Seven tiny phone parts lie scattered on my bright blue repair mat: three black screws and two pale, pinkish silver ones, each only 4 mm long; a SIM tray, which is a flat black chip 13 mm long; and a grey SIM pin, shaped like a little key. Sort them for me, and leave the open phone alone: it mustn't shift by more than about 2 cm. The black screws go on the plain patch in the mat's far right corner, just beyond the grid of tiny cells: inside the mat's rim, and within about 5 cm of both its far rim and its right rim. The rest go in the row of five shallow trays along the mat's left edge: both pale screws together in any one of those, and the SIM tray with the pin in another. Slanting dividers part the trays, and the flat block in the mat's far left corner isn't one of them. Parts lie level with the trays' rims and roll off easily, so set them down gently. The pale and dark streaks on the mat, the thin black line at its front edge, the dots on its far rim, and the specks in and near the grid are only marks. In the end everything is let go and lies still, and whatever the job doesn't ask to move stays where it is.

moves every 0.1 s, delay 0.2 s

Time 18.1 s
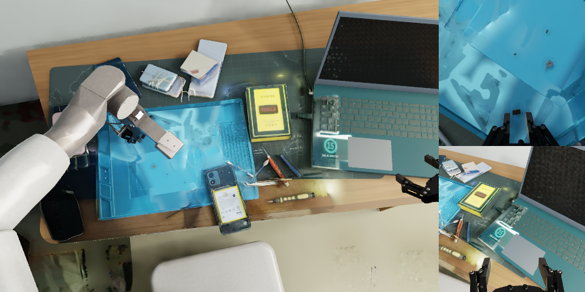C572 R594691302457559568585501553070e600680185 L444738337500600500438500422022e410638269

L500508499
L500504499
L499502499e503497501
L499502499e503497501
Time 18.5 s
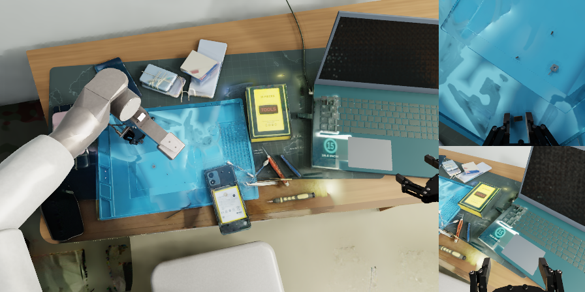C572 R594691302457559568585501553070e600680185 L444741338501600500438500421022e411639270

L499503499
L499503499
L499502498
L499502498
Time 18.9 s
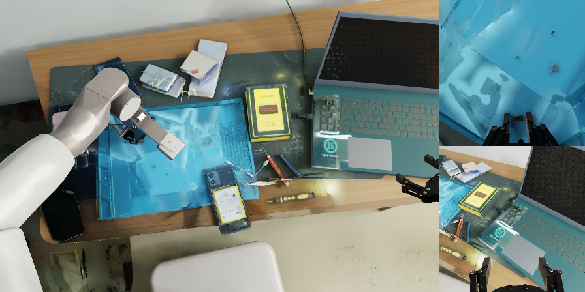C572 R594691302457559568585501553070e600680185 L444741338501600500438500422022e412639270

L499503498
L499502498
L499502498
L499502498
L499502498
L499502498
L499503498500500500487
L499503498500500500487
L500503499500500500492
hold
L500498500
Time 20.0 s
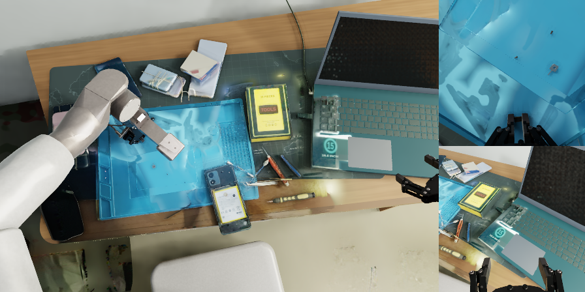C572 R594691302457559568585501553070e600680185 L444741337501600500438500422011e412638270

L500495500
L500492500
L500489501
L500489501
L501491501
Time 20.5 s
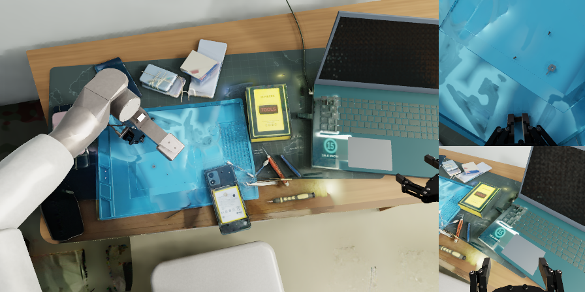C572 R594691302457559568585501553070e600680185 L444740337500600500438500422012e412638270

L500494501
L500496502
L500497502
L501497501
